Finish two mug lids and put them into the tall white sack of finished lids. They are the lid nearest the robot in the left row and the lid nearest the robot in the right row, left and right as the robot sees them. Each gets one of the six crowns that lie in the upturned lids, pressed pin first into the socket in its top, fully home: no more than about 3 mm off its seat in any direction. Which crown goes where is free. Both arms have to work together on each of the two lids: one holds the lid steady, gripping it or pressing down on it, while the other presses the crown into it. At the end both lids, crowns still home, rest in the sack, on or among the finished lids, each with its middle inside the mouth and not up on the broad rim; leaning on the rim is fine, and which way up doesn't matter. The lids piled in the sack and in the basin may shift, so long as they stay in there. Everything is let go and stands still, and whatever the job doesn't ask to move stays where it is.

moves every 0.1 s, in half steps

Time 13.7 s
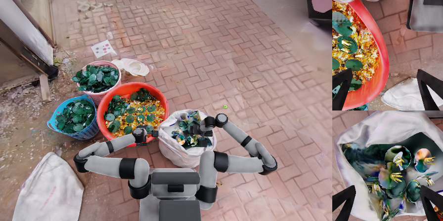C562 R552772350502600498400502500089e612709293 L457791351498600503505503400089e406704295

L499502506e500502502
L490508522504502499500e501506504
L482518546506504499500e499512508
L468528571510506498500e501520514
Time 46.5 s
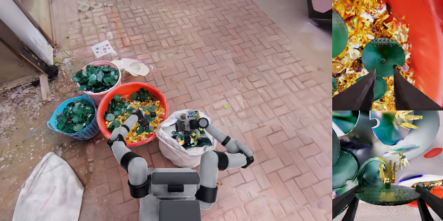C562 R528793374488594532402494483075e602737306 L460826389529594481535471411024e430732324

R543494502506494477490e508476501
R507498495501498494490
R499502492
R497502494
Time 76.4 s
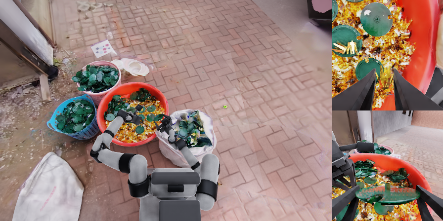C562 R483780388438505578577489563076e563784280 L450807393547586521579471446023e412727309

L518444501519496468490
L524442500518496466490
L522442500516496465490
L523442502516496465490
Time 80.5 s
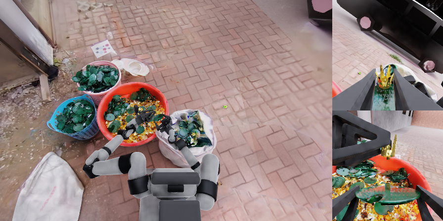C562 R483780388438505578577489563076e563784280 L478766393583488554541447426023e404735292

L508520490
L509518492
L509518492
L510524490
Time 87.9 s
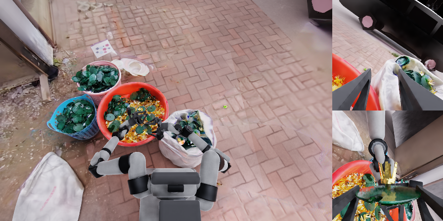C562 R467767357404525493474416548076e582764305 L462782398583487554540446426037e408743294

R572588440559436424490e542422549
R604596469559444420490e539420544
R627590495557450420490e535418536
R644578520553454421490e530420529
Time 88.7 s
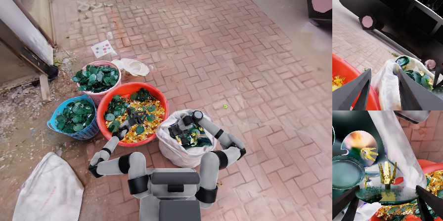C562 R514790359479598498409479464076e593737316 L462782398583487554540446426037e408743294

R584498537522486463490e509464504
R553498523512492477490e506478501
R524502510506498491490e504490499
R511504502
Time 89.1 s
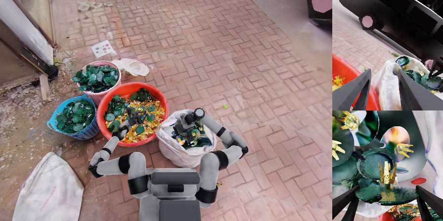C562 R525790365496600508410500457076e594732317 L462782398583487554540446426037e408743294

R504504497
R499504496
R499504496
R499504496
hold
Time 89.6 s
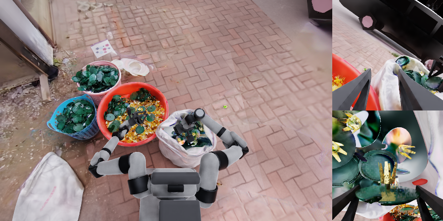C562 R526790365496600508410500457076e594732317 L462782398583487554540446426037e408743294

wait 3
R500508498
R500518498
R498522498498498500490e497496505
R498522498e497492505
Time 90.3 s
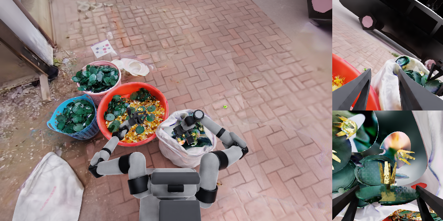C562 R525793363496600507410500456076e594733316 L462782398583487554540446426037e408743294

R501518506
R501518508
R499520504
R500522502
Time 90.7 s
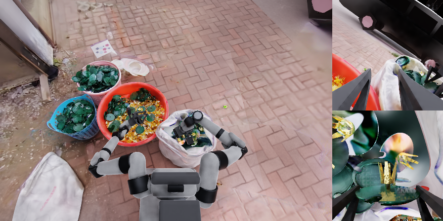C562 R526798364497600507410500455076e594734316 L462782398583487554540446426037e408743294

R501516504
R501510504e496498503
R501504504500500500515e497494505
R503502504500500498515
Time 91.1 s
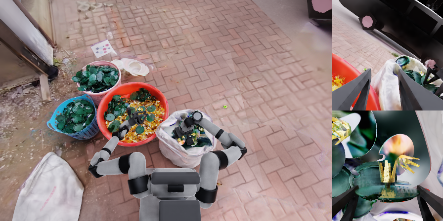C562 R525800364496600507411500455078e593735316 L462782398583487554540446426037e408743294

R503502506500502498511
R501502504
hold
hold
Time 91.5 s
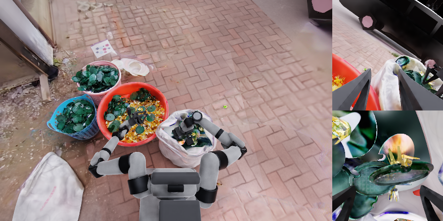C562 R525800364497600507411500455088e593735317 L462782398583487554540446426037e408743294

hold
hold
hold
R500466500
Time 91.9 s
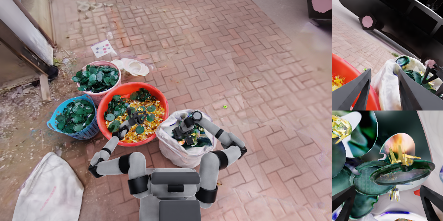C562 R525799364497600506410500456088e593733317 L462782398583487554540446426037e408743294

R502434500
R508416509
R505414507
R502452500
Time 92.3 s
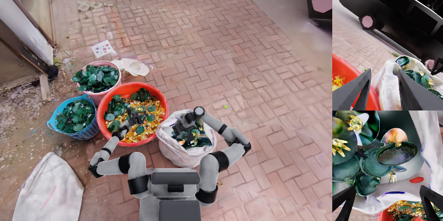C562 R525786364496600506410499456088e594723318 L462782398583487554540446426037e408743294

R502484502
R504502497
R504502497
R504502497
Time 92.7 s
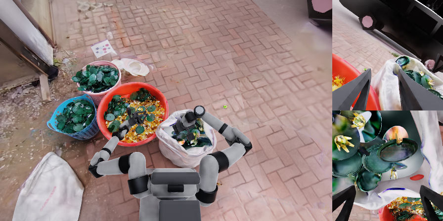C562 R525783365497600507410500456088e595721318 L462782398583487554540446426037e408743294

hold
hold
hold
hold
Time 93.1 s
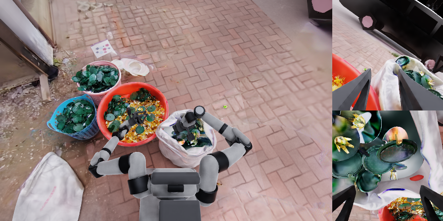C562 R525783364497600507410500456088e595721318 L462782398583487554540446426037e408743294

hold
hold
hold
hold
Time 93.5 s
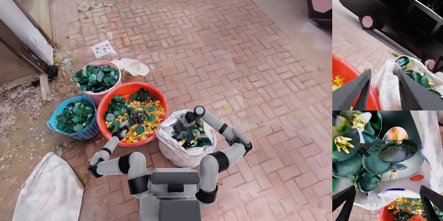C562 R526783364497600507410500456088e595721318 L462782398583487554540446426037e408743294

hold
hold
hold
hold
